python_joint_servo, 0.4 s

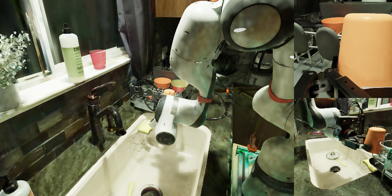R joints -132 -27 133 -146 -100 117 -8, 465 -238 92, 34 -94 -8, -94 -34 -5, 74. Camera 180 533 521, 42 -79 -45, -88 -47 0
arm.servo_j([-2.303, -0.471, 2.322, -2.545, -1.749, 2.038, -0.146])
arm.gripper.move(0.074)

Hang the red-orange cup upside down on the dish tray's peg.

arm.servo_j([-2.284, -0.443, 2.331, -2.567, -1.736, 2.017, -0.153])
arm.gripper.move(0.088)
